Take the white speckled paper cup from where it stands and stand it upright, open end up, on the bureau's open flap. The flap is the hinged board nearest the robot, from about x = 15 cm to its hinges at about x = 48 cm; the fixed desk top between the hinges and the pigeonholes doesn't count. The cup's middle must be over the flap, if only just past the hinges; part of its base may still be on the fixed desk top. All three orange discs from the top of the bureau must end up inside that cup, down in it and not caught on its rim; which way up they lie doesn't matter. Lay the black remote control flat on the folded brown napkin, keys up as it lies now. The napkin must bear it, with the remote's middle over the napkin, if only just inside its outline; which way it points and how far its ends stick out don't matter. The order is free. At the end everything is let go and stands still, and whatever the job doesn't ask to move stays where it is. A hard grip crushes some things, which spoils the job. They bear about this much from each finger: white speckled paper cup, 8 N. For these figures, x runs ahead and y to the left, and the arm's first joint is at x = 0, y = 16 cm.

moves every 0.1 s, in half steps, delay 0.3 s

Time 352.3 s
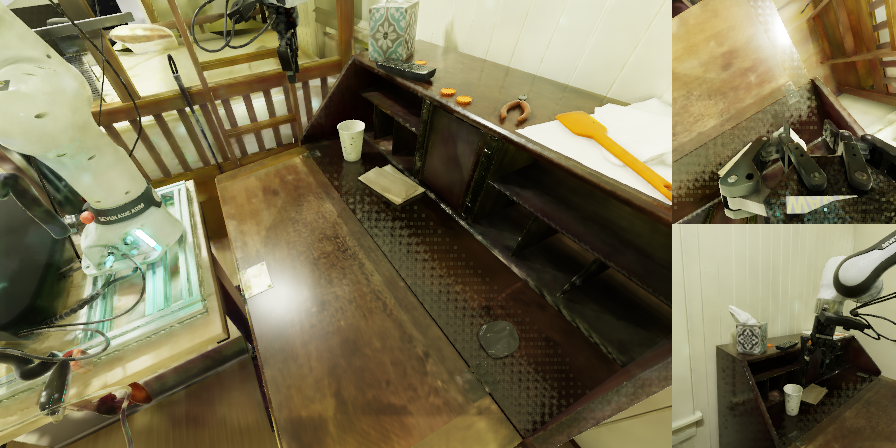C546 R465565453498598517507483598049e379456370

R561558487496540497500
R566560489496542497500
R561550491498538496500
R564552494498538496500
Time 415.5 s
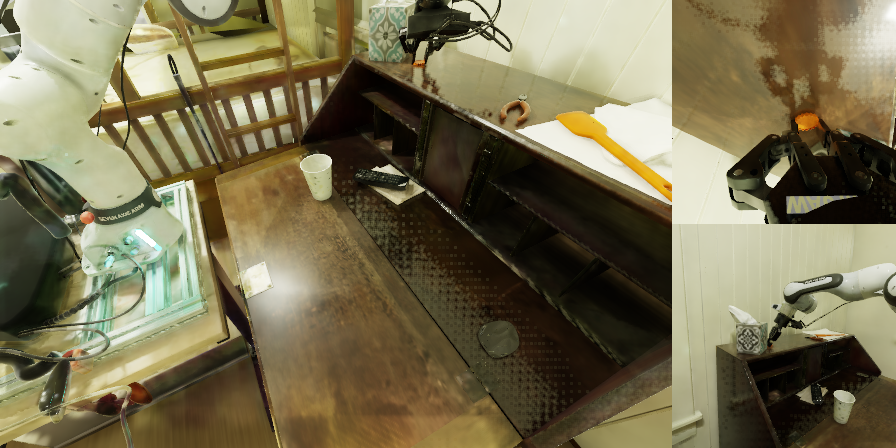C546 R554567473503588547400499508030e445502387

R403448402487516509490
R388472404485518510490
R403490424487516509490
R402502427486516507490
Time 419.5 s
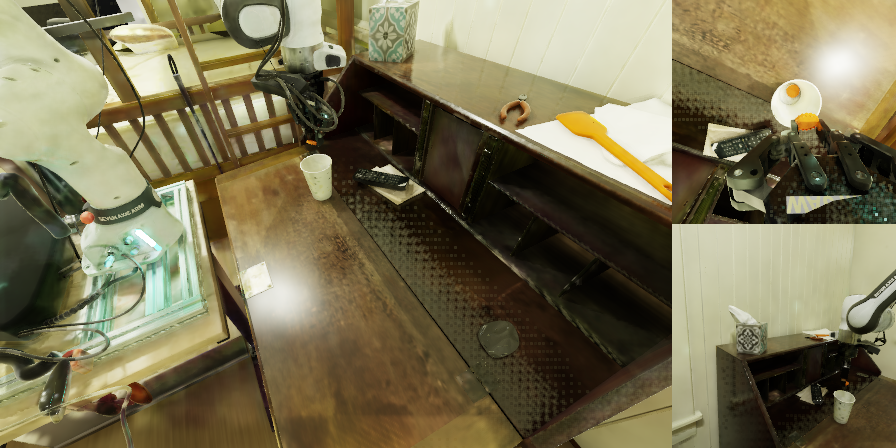C546 R477592411497600504422495562030e389457371

R490520480492506497490
R491514482494506496490
R491508482494504496490
R493506481495504496490
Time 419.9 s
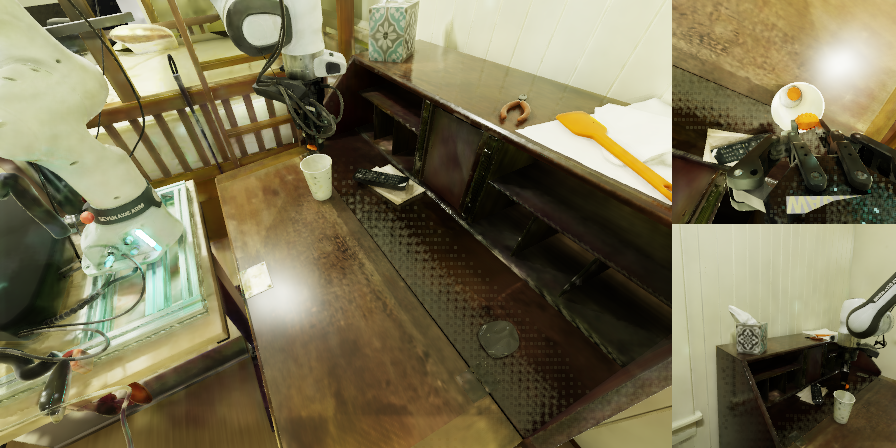C546 R477595411497600503423496564030e392457372

R493504481495504496490
R493504481494504496490
R492502484494504496490
R493500490
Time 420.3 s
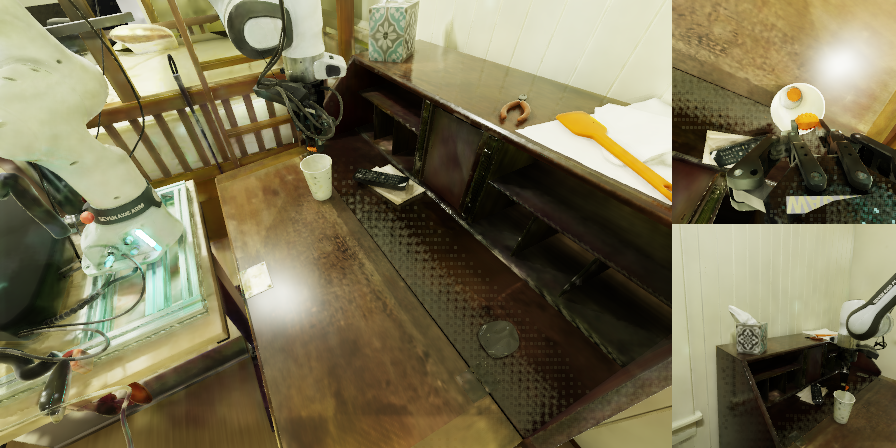C546 R477596411497600503424496564030e393458372

R495496494
R497494495
R498492496
R499494498
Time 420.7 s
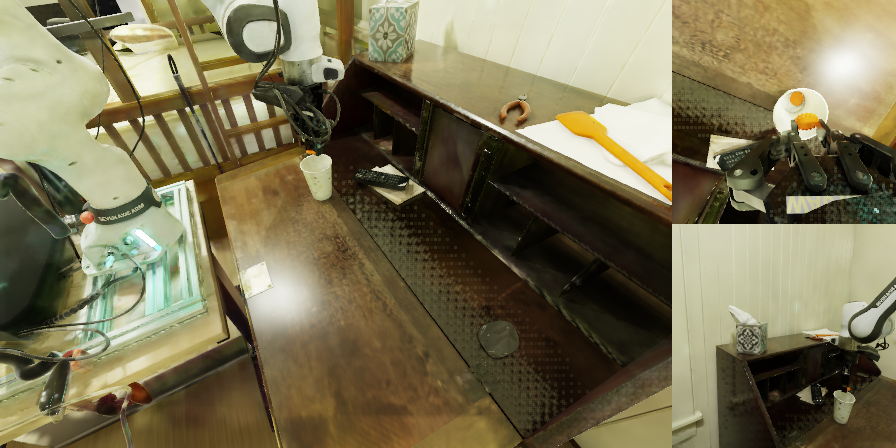C546 R476597409498600500425499566030e392458372

hold
hold
hold
hold
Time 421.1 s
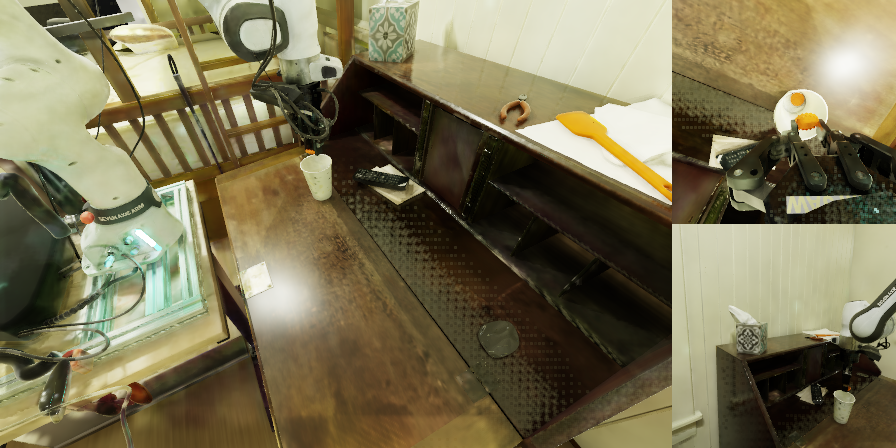C546 R476596408499600500425500566030e391457372

hold
R501524502
R502548504
R505570504
R505584506
R506588508
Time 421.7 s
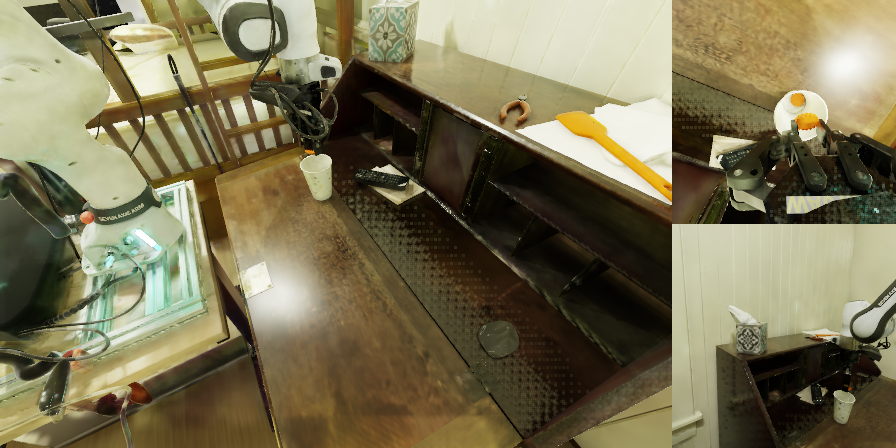C546 R476597408499600499425500566030e392457372

R508584507
R511562503
R513540503
R514522502503500501514
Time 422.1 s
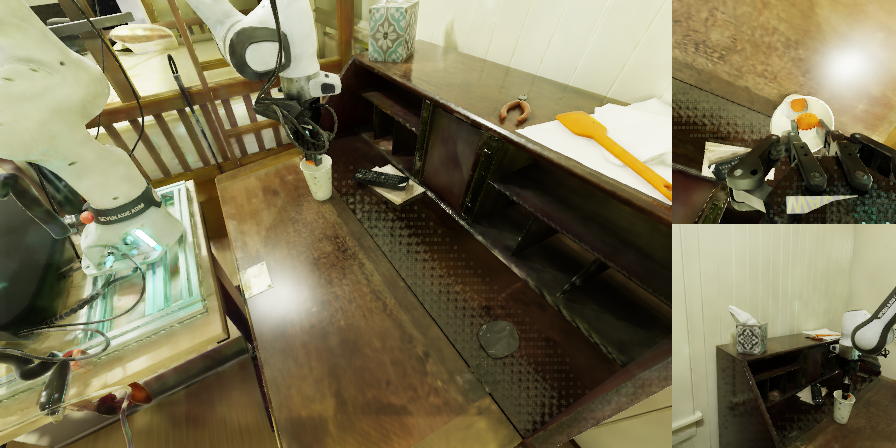C546 R475606408500600499425501566030e398459372

R515512503503500501506
R515508503503500501506
R515508503
R512490501
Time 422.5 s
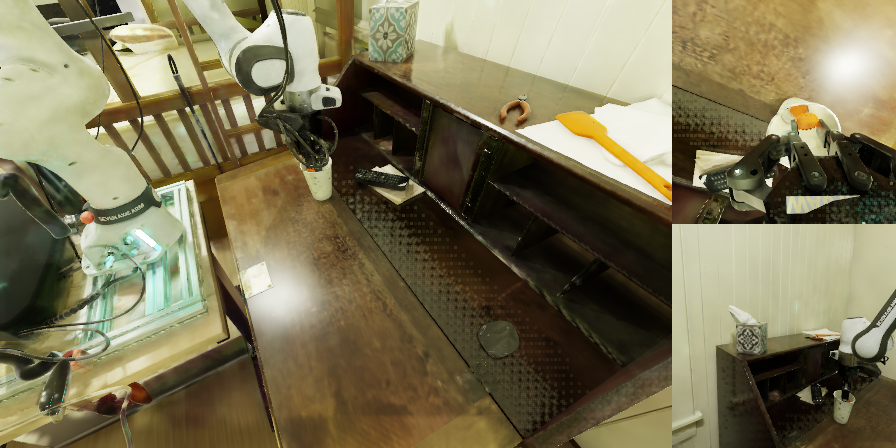C546 R475612408499600499425500566034e404461373

R507474501
R497440499
R489408497
R481378494499498503540
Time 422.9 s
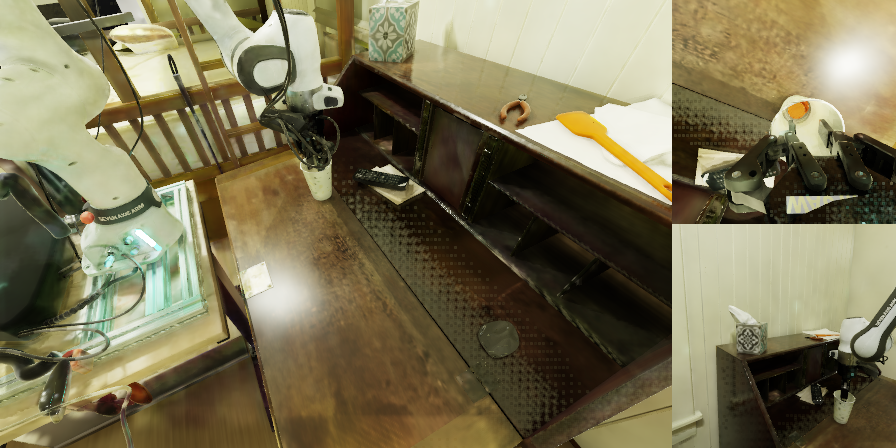C546 R476611409500600500425500566036e404461373

R477358494501496502540
R474360498501496502540
R473370500501496502539
R473410505501496502529
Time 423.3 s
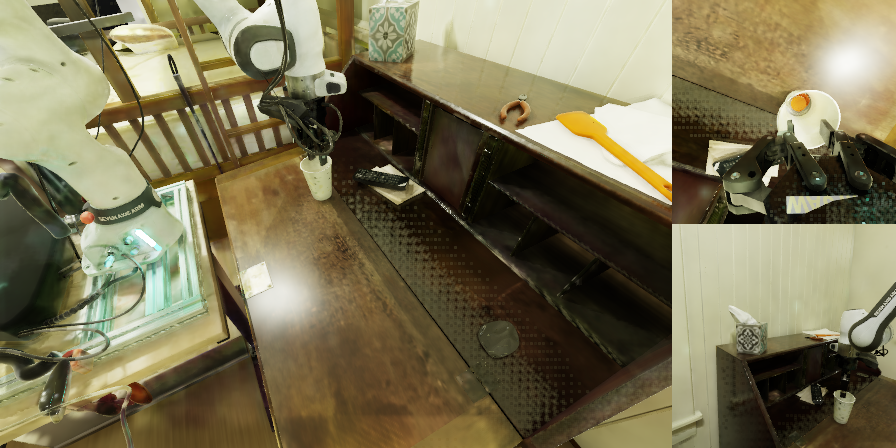C546 R478602408499600500426500567044e397459372

R472446507502496504520
R473476509503496505510
R475492508504496507500
R475496508504496507500
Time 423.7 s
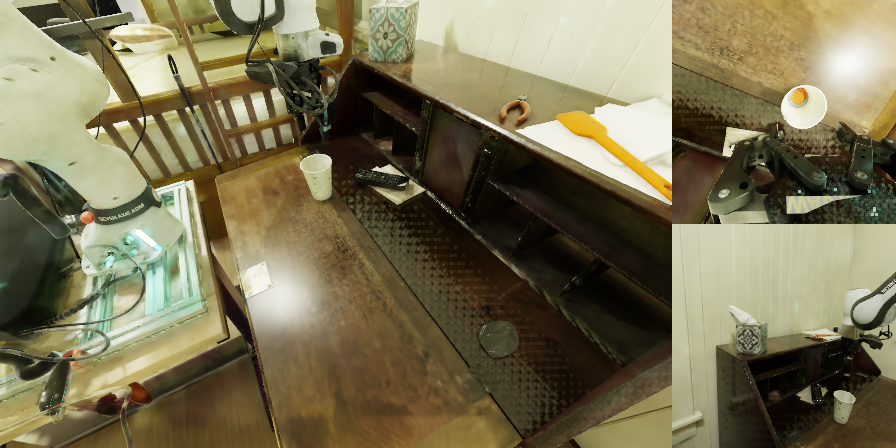C546 R478585407501600498426502567083e383456371

R478496509505496506500
R481494507505496504500
R487494505
R491494500
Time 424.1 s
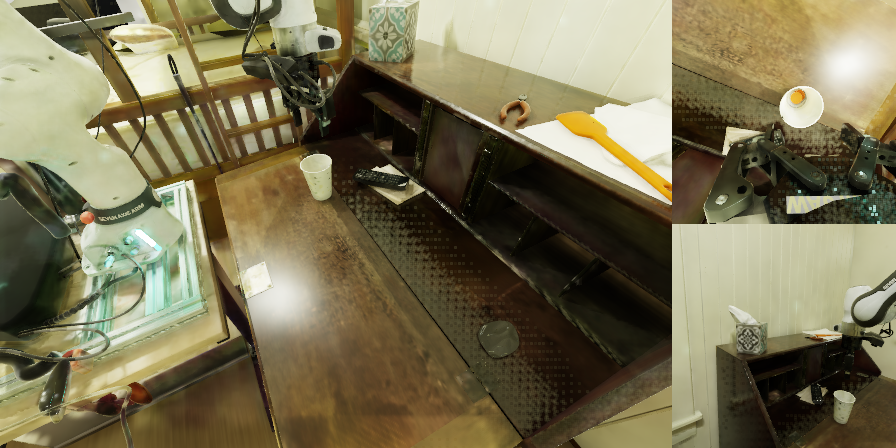C546 R477584407500600499425501567088e381456371

R496496497
R498498496
R498502496
hold
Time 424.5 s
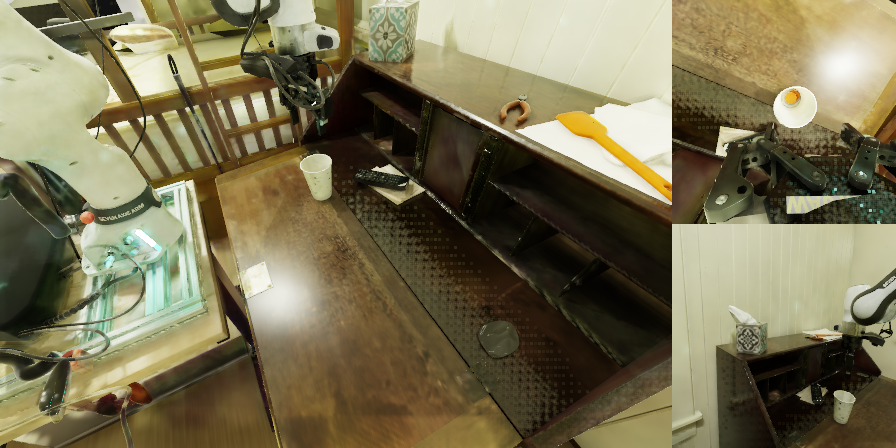C546 R475583408498600500424499565088e380456371

hold
hold
hold
hold
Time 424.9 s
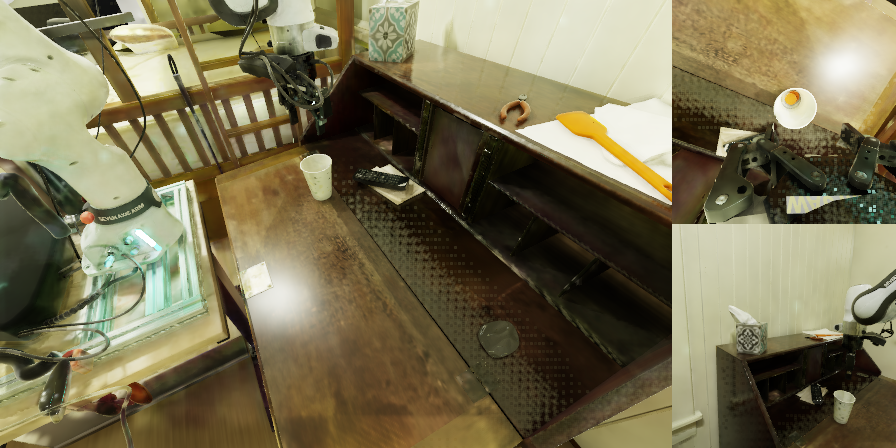C546 R475583408498600500424499565088e380456370

hold
hold
hold
hold
